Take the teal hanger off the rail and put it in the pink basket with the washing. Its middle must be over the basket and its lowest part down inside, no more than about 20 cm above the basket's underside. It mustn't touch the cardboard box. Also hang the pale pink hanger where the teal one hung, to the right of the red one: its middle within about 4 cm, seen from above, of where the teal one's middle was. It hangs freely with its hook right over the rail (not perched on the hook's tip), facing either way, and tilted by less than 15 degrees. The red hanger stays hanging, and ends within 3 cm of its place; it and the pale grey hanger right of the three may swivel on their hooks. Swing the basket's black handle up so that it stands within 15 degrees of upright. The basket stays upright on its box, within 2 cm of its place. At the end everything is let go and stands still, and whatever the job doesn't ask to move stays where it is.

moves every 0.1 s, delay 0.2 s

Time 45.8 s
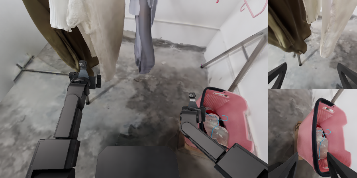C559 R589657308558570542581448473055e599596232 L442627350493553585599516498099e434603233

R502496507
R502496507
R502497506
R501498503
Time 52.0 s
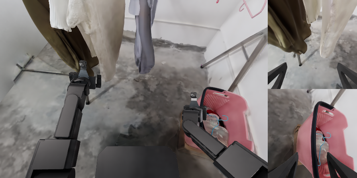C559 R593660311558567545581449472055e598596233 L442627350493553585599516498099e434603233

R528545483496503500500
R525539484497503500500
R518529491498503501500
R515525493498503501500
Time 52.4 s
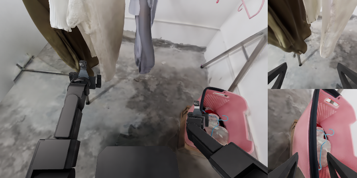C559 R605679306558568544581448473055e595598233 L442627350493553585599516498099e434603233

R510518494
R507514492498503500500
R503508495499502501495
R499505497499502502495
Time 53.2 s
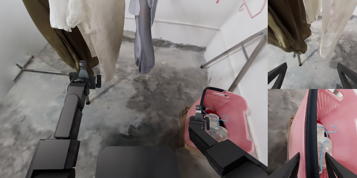C559 R611688304559568542580447473046e592599237 L442627350493553585599516498099e434603233

R498501498500501501492
R499500499500500500492
R499500500500500500492
R499500500500500500492
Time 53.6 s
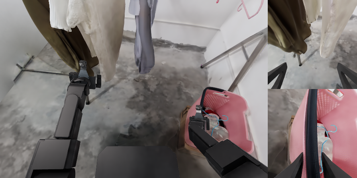C559 R611688304559569542580448472033e591599237 L442627350493553585599516498099e434603233

R499500500500500500492
R500500500500500500492
R500500499500500500492
R500500499500500500495
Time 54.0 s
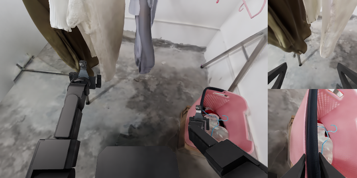C559 R611688304559569542580448471023e591599237 L442627350493553585599516498099e434603233

R500500499500500500495
R500499499500500502506
R500497499
R501492501502500505500
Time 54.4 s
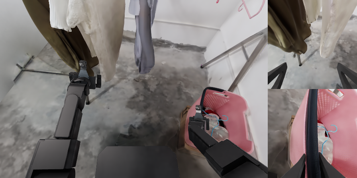C559 R611688304559569542581448472023e591599236 L442627350493553585599516498099e434603233

R500488502504500507500
R502482502505499510500
R502478502506499512500
R504473502507499514500
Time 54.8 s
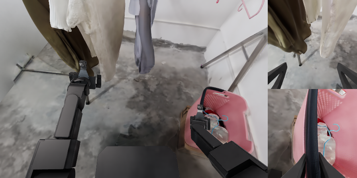C559 R610687304554573542584455470023e595598233 L442627350493553585599516498099e434603233

R506472501507499515500
R508470500508499514500
R510470500508499514500e521485471
R512471499507499514500
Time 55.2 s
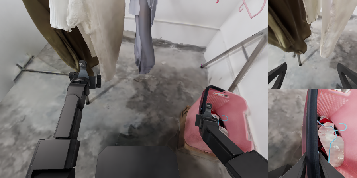C559 R610679304537580548592477467023e603594223 L442627350493553585599516498099e434603233

R514471498507500514500
R516472497507500514500
R517473497507500514500
R519474496506500513500
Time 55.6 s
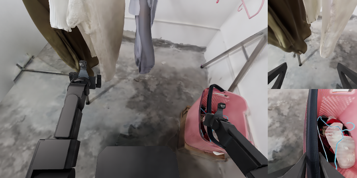C559 R613671303518582555594502466022e611588214 L442627350493553585599516498099e434603233

R521475495506500513500
R523477495506499513500
R525479494506499512500
R528482493505500512500
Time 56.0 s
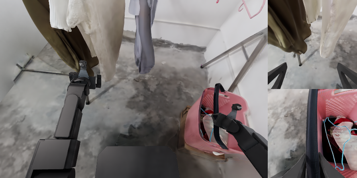C559 R617663302499578563590528467022e616582208 L442627350493553585599516498099e433603233

R529483492505500512500
R531485492504500512500
R532486492504500512500
R533488492504500511500
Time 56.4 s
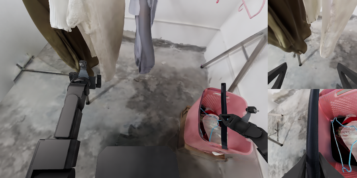C559 R622658300484571569583548470022e621578205 L442627350493553585599516498099e433603233

R533491491503501511500
R533493494503502510500
R533494494503501508500
R531496495502502506500
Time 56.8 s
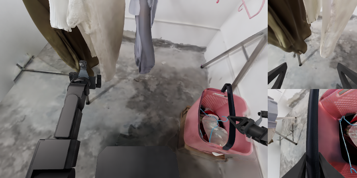C559 R629653296466559574568569476022e623576208 L442627350493553585599516498099e433603233

R530497495501502505500
R526498496500502504500
R524499497500503503500
R519499497499503501500
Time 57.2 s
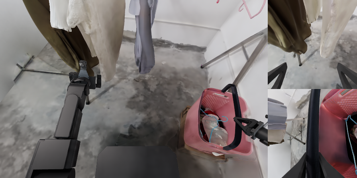C559 R634652294458550576559578481022e623577214 L442627350493553585599516498099e433603233

R516500498499503500500
R512500498
R511500499
R510500499
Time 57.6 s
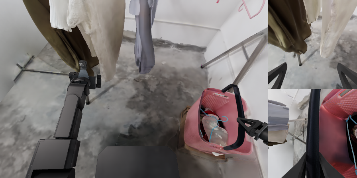C559 R637652294457547577557581482022e623578217 L442627350493553585599516498099e433603233

R509500500
R510500500
R509500500
R509500500
R509500499
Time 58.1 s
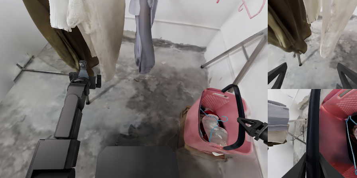C559 R638652294457547577556581482022e623578218 L442627350493553585599516498099e433603233

R509500499498502499529
R509500499498502499529
R506497500500500499518
R506496501
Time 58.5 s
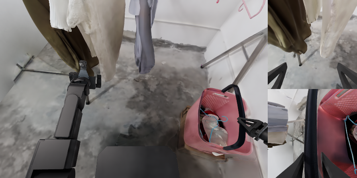C559 R638652293458548577556580480040e623578218 L442627350493553585599516498099e433603233

R505496502
R504496502
R501498501
R503495496
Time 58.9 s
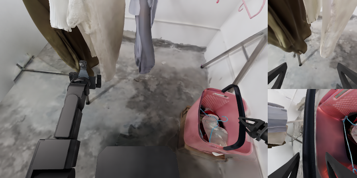C559 R640652293459549577556580479049e624577218 L442627350493553585599516498099e433603233

R506492489
R513484475
R517481460
R517482459
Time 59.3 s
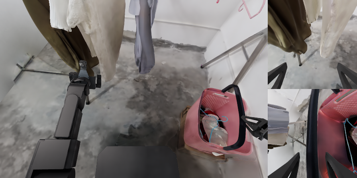C559 R641650294460547578556581480049e624576218 L442627350493553585599516498099e433603233

R513483467
R506487480
R503493486
R499497492
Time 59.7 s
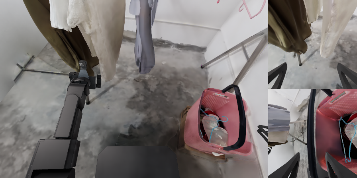C559 R649642280460548578556580479049e628570206 L442627350493553585599516498099e433603233

R498499495
R498500495
R498500495
R498500496
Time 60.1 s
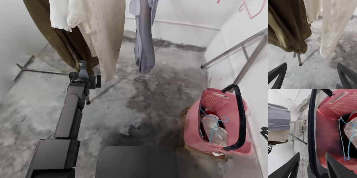C559 R650641278460548578556580480049e628569205 L442627350493553585599516498099e433603233

R498500497
hold
hold
hold
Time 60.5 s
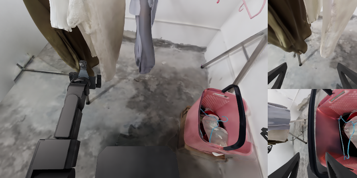C559 R650641277459548577556580480049e628568204 L442627350493553585599516498099e433603233

hold
hold
hold
hold
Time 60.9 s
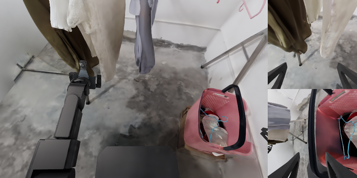C559 R649641277459548577557580480049e628568204 L442627350493553585599516498099e433603233

hold
hold
hold
hold
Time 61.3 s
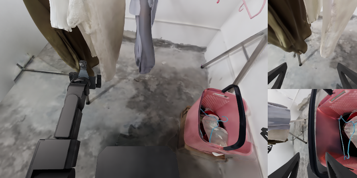C559 R649641277459548577557580480049e628568204 L442627350493553585599516498099e433603233

hold
hold
hold
hold
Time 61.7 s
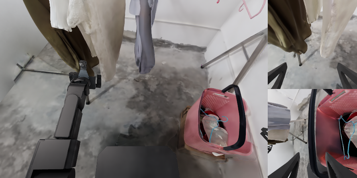C559 R649641277459548577557580480049e628568204 L442627350493553585599516498099e433603233

done
